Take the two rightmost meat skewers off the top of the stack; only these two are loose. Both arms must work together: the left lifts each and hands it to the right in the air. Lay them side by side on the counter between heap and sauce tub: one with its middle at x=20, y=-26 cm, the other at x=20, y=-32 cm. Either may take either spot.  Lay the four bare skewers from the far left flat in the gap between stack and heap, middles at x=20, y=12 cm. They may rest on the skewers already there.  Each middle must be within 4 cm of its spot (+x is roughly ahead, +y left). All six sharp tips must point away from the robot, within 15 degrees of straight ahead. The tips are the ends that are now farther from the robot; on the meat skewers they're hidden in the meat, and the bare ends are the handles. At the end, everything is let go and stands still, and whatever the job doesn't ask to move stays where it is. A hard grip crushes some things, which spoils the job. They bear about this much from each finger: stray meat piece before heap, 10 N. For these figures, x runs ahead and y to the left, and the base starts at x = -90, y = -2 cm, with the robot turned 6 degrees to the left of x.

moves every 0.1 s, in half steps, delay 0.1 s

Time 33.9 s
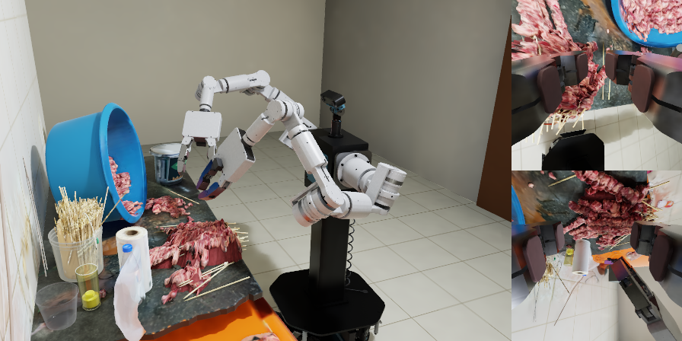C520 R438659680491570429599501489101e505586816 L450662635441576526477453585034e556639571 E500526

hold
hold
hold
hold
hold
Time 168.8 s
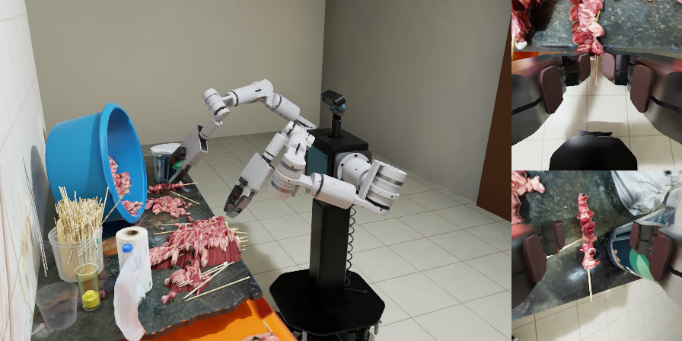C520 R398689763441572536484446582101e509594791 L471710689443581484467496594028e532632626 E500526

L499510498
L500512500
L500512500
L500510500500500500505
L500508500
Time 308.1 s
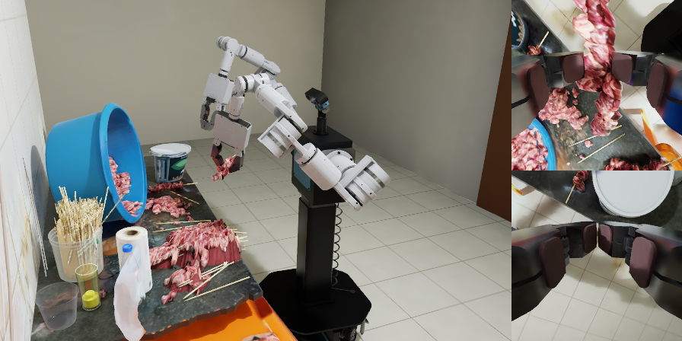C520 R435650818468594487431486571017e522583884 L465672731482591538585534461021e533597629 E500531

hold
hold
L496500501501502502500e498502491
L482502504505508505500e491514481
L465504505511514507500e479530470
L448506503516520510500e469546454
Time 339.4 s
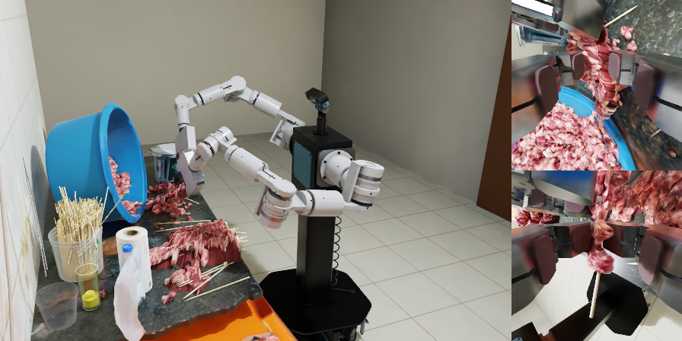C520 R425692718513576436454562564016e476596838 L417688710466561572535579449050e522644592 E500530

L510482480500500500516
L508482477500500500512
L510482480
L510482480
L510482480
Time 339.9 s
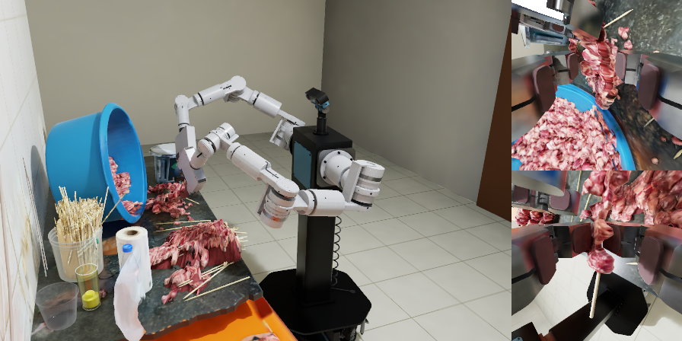C520 R425692718513576436454562564016e476596838 L420684704466561571535579449067e524642589 E500530

L506486485
L502494492
hold
hold
hold
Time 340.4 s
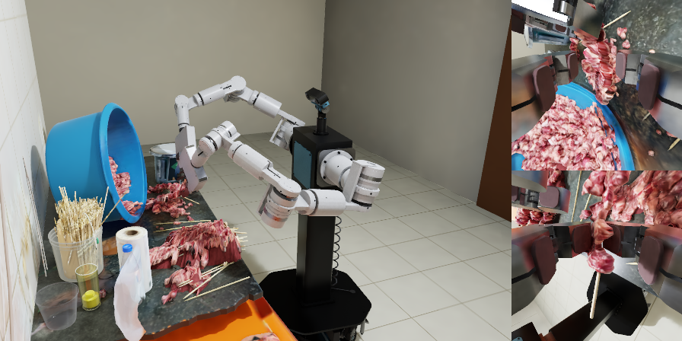C520 R425692718513576436454562564016e477596838 L420682702466561571535579450066e525641587 E500530

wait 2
R495500511503504503500
R490500522506508508500
R489498526506508508500
R493496519505504505500
R493500519505504505500
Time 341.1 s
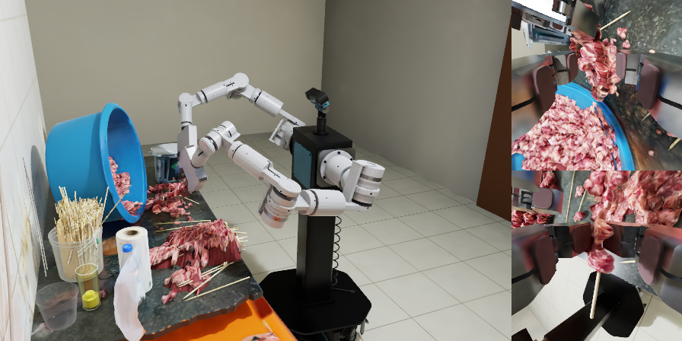C520 R423692722506579439454557568016e481592840 L420682702466561571535579450066e525641587 E500530

R490500522506506508500
R489498526508508508500
R489498526508508508500
R490500522506506508500
R490500520504506507500
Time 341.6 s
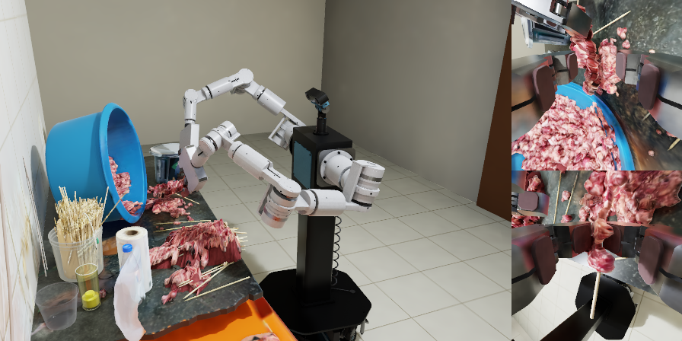C520 R420692728497582443454549574016e487587841 L420682702466561571535579450066e525641587 E500530

R491502525506506508500
R489502526508506508500
R489502526508506508500
R492500521506506508500
R492502521505506505500
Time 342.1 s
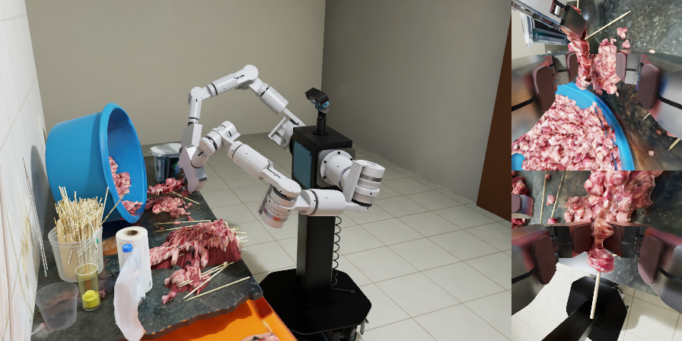C520 R417693734488585449456541580016e493582842 L420682702466561571535579450066e525641587 E500530

R489504524507506506500
R487506525508506508500
R489506524508506508500
R492506521507506506500
R493506519507506506500
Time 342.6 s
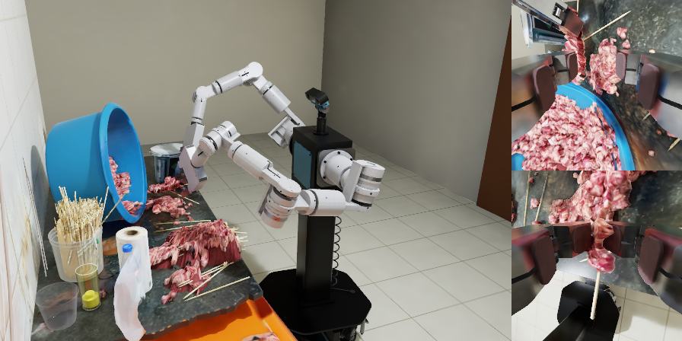C520 R414694740480587455458534584016e498578841 L420682702466561571535579450066e525641587 E500530

R490508522506506508500
R489510524506504508500
R491510525507506506500
R492508521507506506500
R493508519507504506500
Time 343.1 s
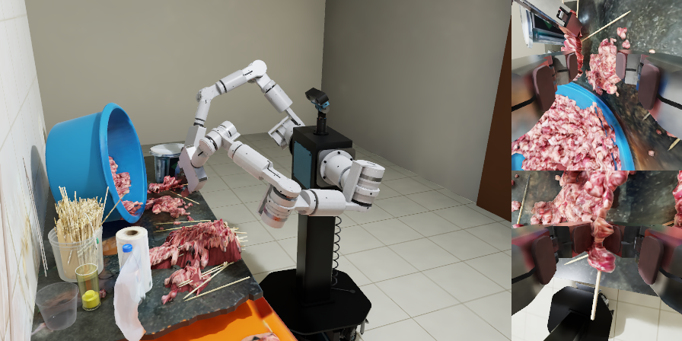C520 R412697746472588462461526588016e503576839 L420682702466561571535579450066e525641587 E500530

R493508519507504506500
R493508517505504505500
R494508515505504503500
R494508515505504503500
R494506513505502503500
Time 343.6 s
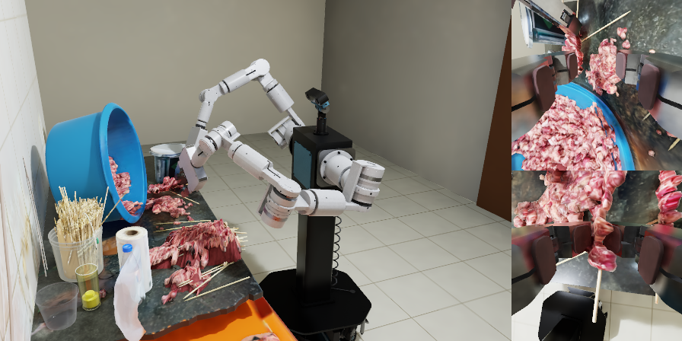C520 R410699750467588467463520591016e506574836 L420682702466561571535579450066e525641587 E500530

R495504511503502503500
R495504509503502503500
R497506510
R496504507501502502500
R496504507503502503500
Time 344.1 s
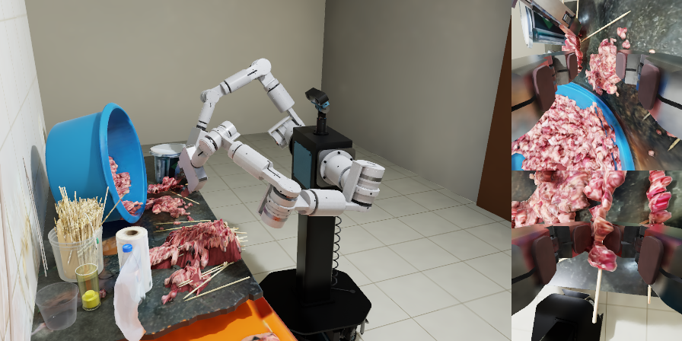C520 R409700753464588470464516592016e508573835 L420682702466561571535579450066e525641587 E500530

R498504508
R498504506501502502500
R497502505
R498502506502502501500
R498502506
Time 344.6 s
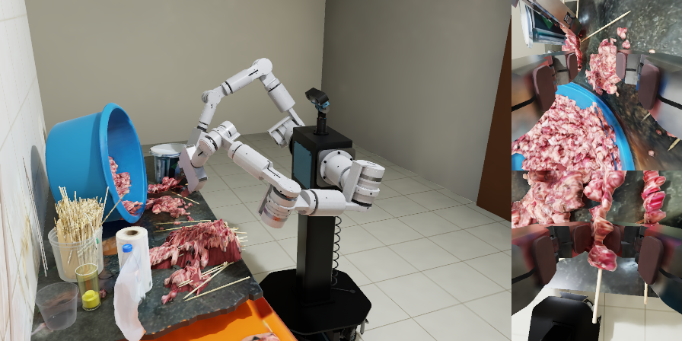C520 R408701754462588472465514593016e509573833 L420682702466561572535579450066e525641587 E500530

R497502503501500502500
R497502503
R499502504502502501500
R498502506
R499502504
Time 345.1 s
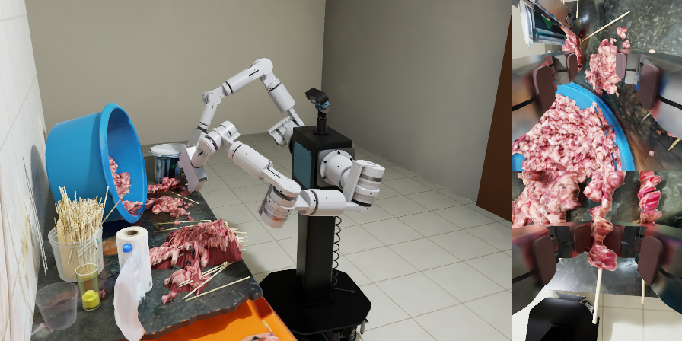C520 R408702755462589474466512593016e510572832 L420682702466561572535579450066e525641587 E500530

R497502503501500502500
R497502503
R499502504502502501500
R498502506
R499502504
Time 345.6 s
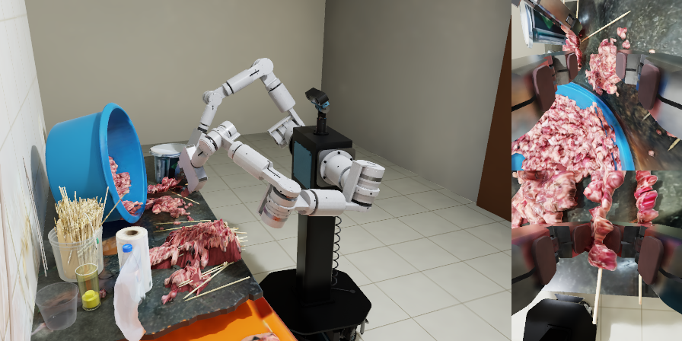C520 R408703757460589476466511594016e510572831 L420682702466561571535579450066e525641587 E500530

hold
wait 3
R498506499501502504500
R496514499498504506500
R499518498499504504500
R498516499499504504500
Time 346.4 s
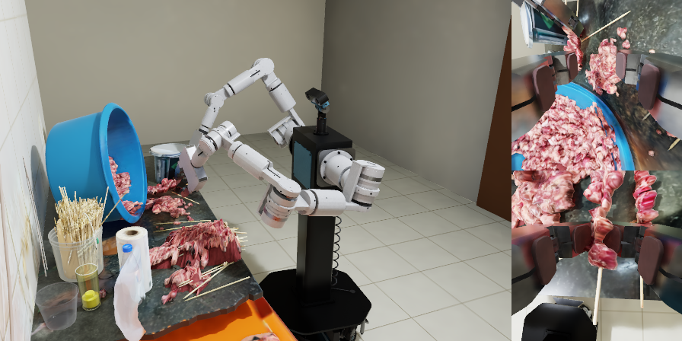C520 R406705757457587476469511594016e511572830 L420682702466561572535579450066e525641587 E500530

R498514499
R498512499499502502500
R499510498499502504500
R500508500
R500508500
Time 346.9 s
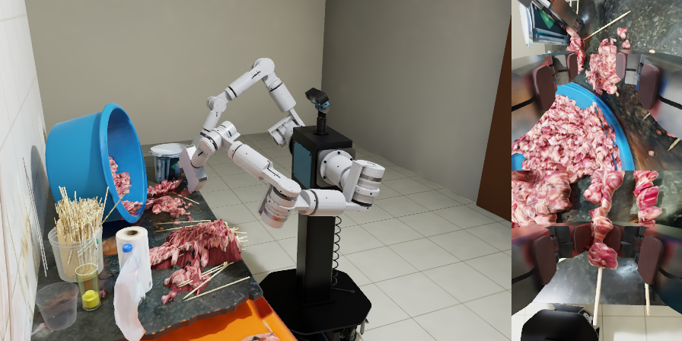C520 R406708756454586476470510595016e512572829 L420682702466561572535579450066e525641587 E500530

R500508500499502502500
R500508500
R502508501
R500508500499502502500
R500506500
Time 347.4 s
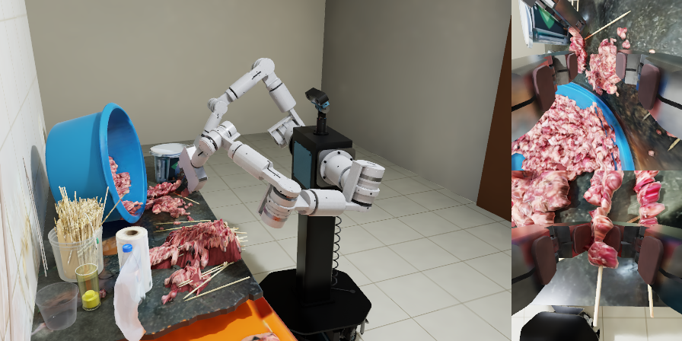C520 R405709756452584476471510595016e512572828 L420682702466561572535579450066e525641587 E500530

R502506501
R500506500
R502506501499502502500
R502504501
R502506501
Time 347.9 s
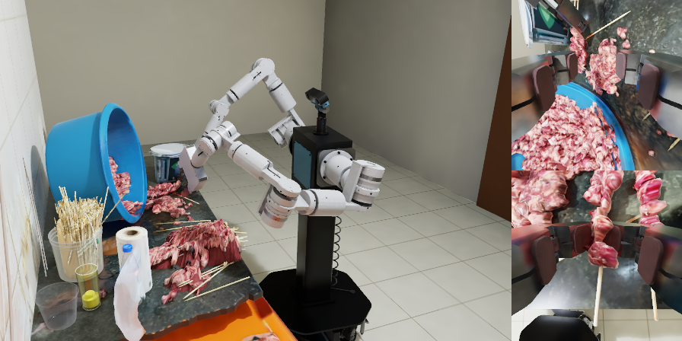C520 R406711756451584477472510595016e512572827 L420682702466561572535579450066e525641587 E500530

R500504500
R500506500
R500506500
R500506500
R500504500
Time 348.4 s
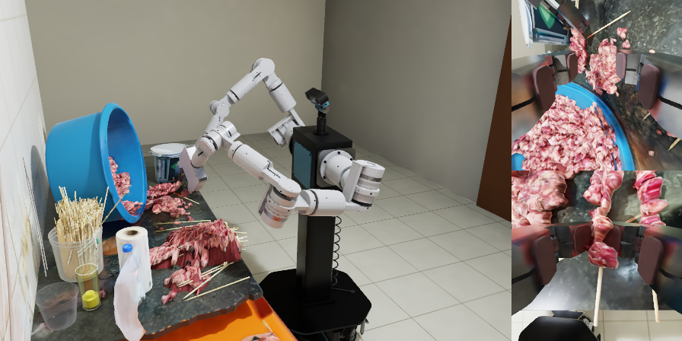C520 R405711756451584476472510595016e512572826 L420682702466561572535579450066e525641587 E500530

hold
hold
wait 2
R502498501500500500513
R504492501500500500513
R504488501500500500519
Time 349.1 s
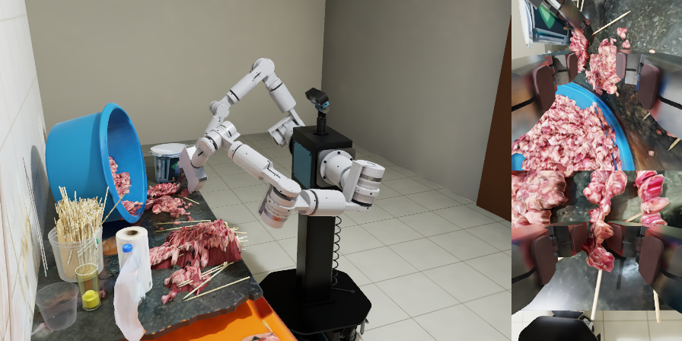C520 R406711756451584477472510595026e512572827 L420682702466561571535579450066e525641587 E500530

R504484501500500500521
R502478501500500500520
R500472500499500502516
R498480501
R499480502500500500507
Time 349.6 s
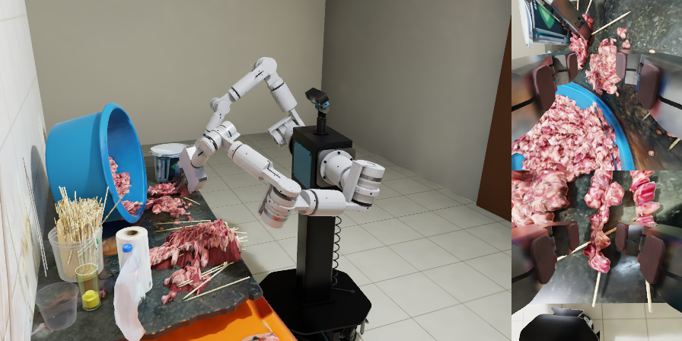C520 R406707757451584477472510595060e515571827 L420682702466561572535579450066e525641587 E500530

R502474501500500500508
R498468499
R499474502
R502474501500500500507
R506472500
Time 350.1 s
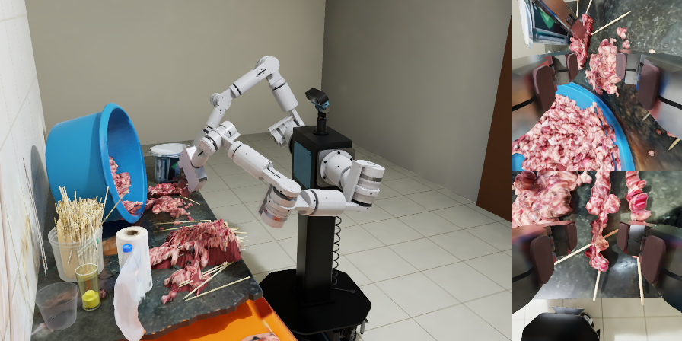C520 R407701758451584477472510596070e519569829 L420682702466561572535579450066e525641587 E500530

R506470500
R506470500500500500505
R506470502
R504470501
R504472499
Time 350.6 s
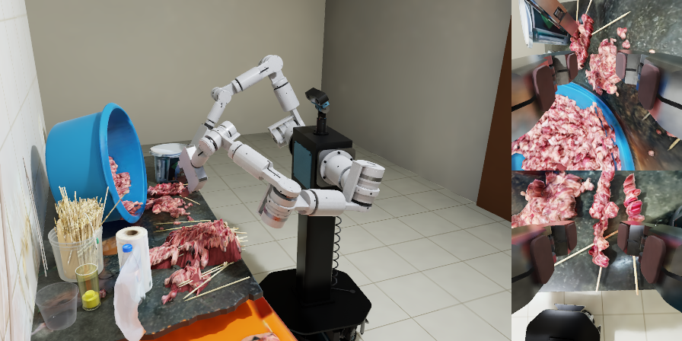C520 R409693758451584477472510596067e522568830 L420682702466561572535579450066e525641587 E500530

R502484499500500500506
R500494500
hold
hold
hold
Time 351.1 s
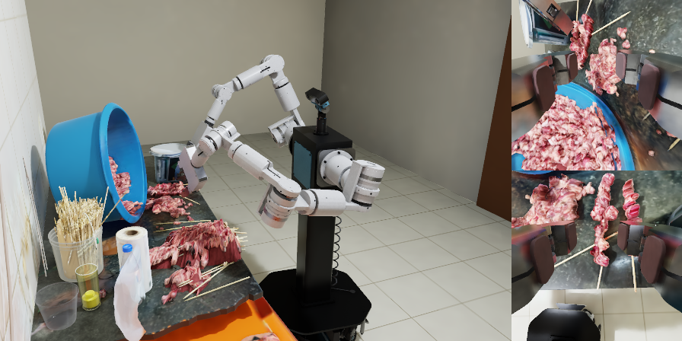C520 R409691758451584477473510596073e524568830 L420682702466561572535579450066e525641587 E500530

hold
hold
R500500500500500500505
hold
hold
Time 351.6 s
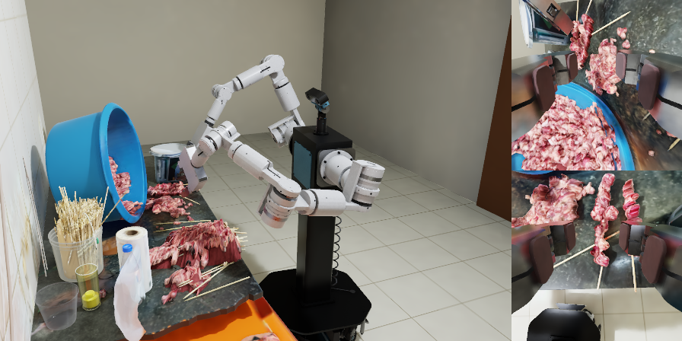C520 R409691758451584477473510596069e524568830 L420682702466561572535579450066e525641587 E500530

hold
R500500500500500500505
hold
hold
hold
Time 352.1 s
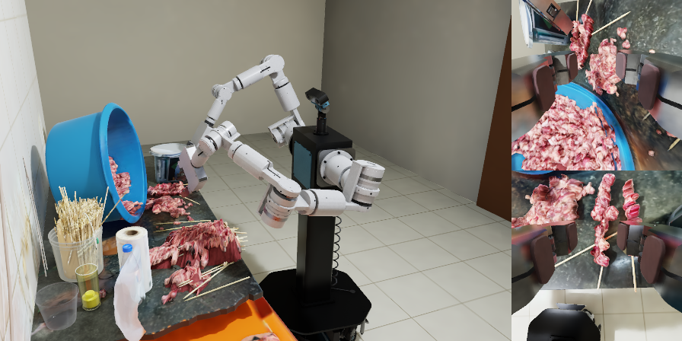C520 R409691758451584477473510596069e524568830 L420682702466561572535579450066e525641587 E500530

hold
hold
hold
R500500500500500500506
hold
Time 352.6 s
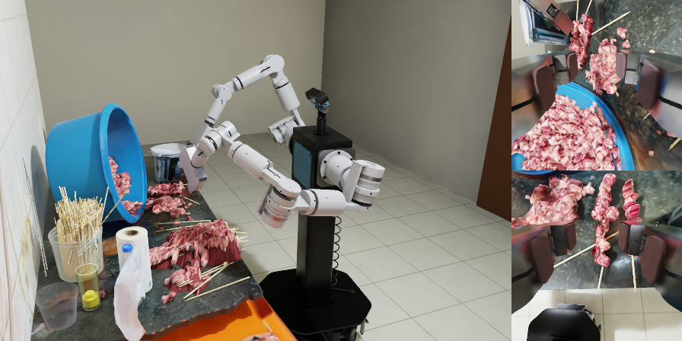C520 R409691758451584477473510596073e524568830 L420682702466561572535579450066e525641587 E500530

hold
hold
hold
hold
hold
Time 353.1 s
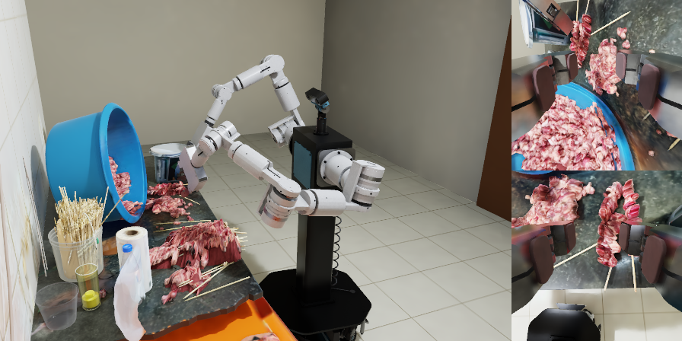C520 R409691758451584477473510596069e524568830 L420682702466561572535579450066e525641587 E500530

hold
hold
hold
hold
hold
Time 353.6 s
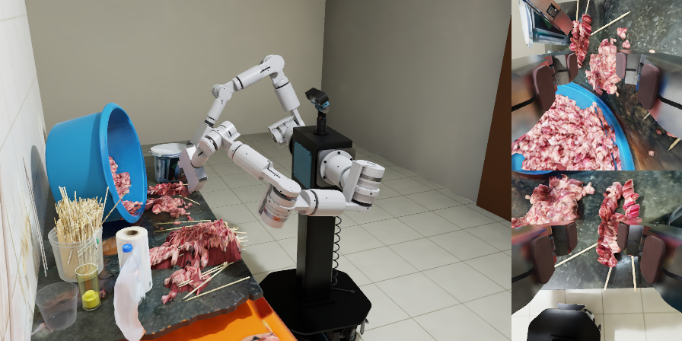C520 R409691758451584477473510596071e524568830 L420682702466561572535579450066e525641587 E500530

hold
hold
hold
R500500500500500500505
hold
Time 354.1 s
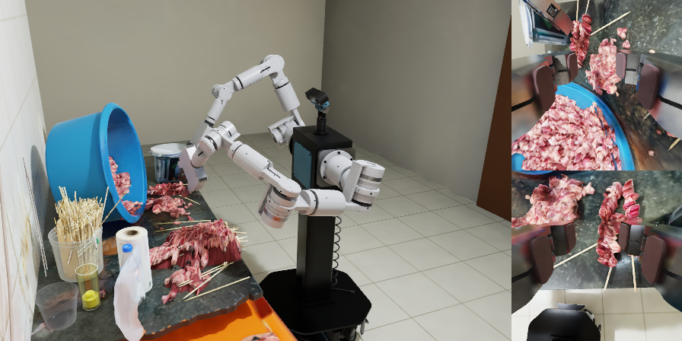C520 R409691758451584477473510596073e524568830 L420682702466561572535579450066e525641587 E500530

hold
hold
R500500500500500500505
hold
hold
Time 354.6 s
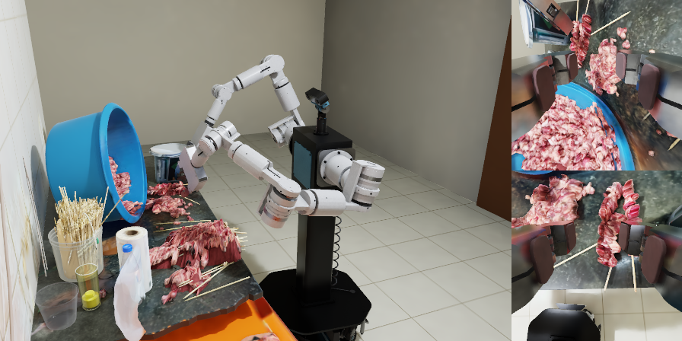C520 R409691758451584477473510596068e524568830 L420682702466561572535579450066e525641587 E500530

hold
R500500500500500500505
hold
hold
hold
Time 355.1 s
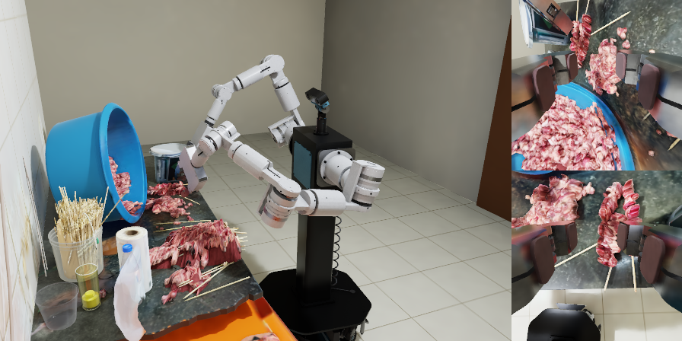C520 R409691758451584477473510596071e524568830 L420682702466561572535579450066e525641587 E500530

hold
hold
hold
R500500500500500500505
hold
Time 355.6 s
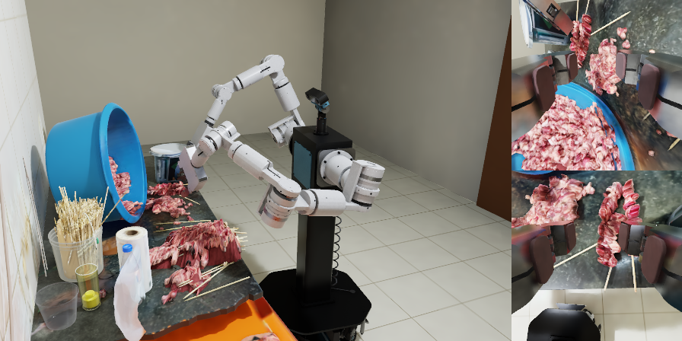C520 R409691758451584477473510596073e524568830 L420682702466561572535579450066e525641587 E500530

hold
hold
R500500500500500500505
hold
hold
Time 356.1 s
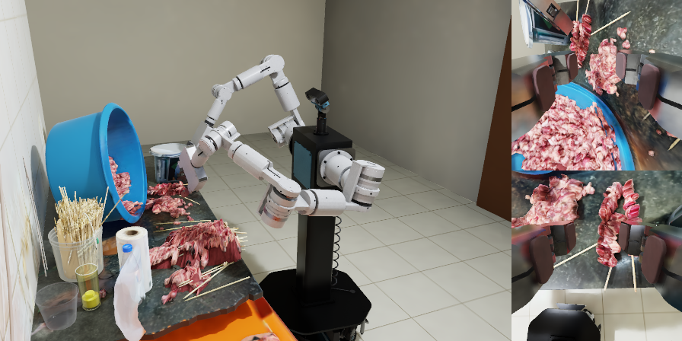C520 R409691758451584477473510596068e524568830 L420682702466561572535579450066e525641587 E500530

hold
R500500500500500500505
hold
hold
R500500500500500500505
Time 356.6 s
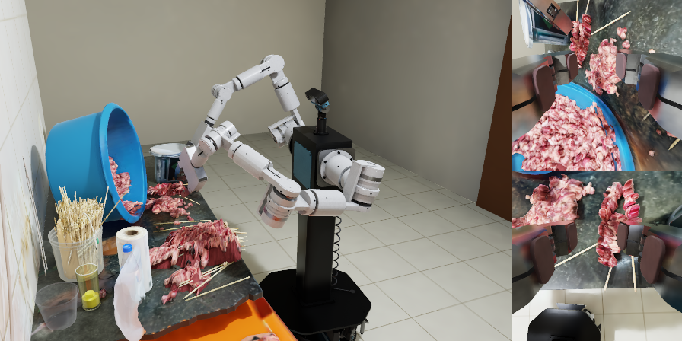C520 R409691758451584477473510596073e524568830 L420682702466561572535579450066e525641587 E500530

hold
hold
hold
R500500500500500500506
R507498498500496500500e500500508
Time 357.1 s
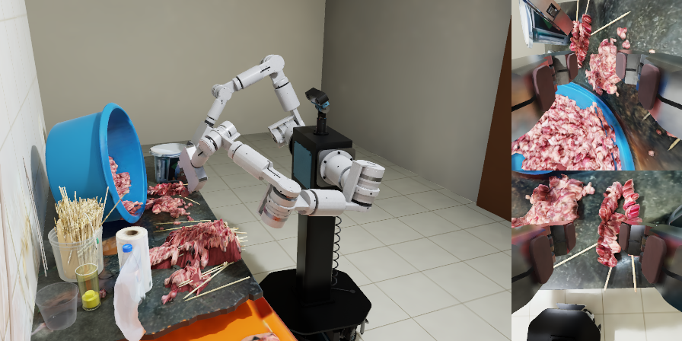C520 R409691758451584477473510596073e524568831 L420682702466561572535579450066e525641587 E500530

R522492494503490497500e498500522
R539482492506482493500e494500538
R553468496508472494500e491502556
R559454510510468494500e491506572
R556438530514466495500e488510582
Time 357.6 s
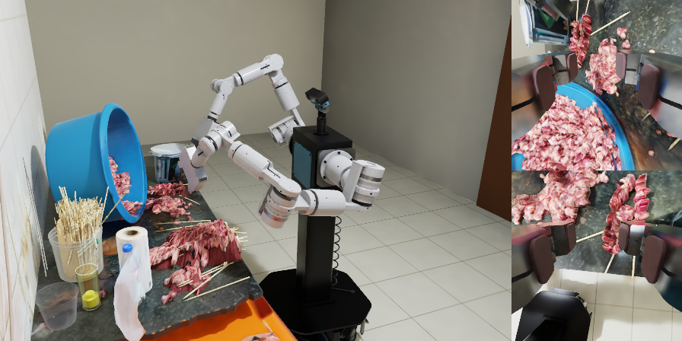C520 R421686758460588475454505589068e523569842 L420682702466561571535579450066e525641587 E500530

R547424554516466496500e486516589
R536414580515470498500e488522596
R524412604514476502500e494528600
R516412625512482503500e499532597
R513418636512488501505e500536591
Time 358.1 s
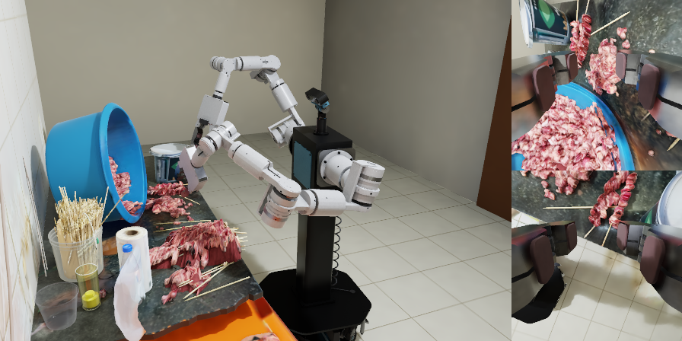C520 R431664783467592480433492573073e521574865 L420682702466561571535579450066e525641587 E500530

R510428639510492501500e498538582
R512442632506496500500e503538573
R512456615504500499500e506534562
R511470588e505526543
R507484552500502500500e503516526
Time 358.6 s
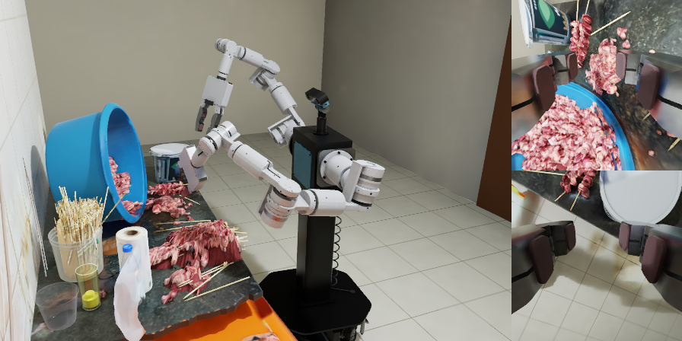C520 R434651815468594486430487570071e521582882 L420682702466561572535579450066e525641587 E500530

R503494519e500506508
hold
hold
hold
hold
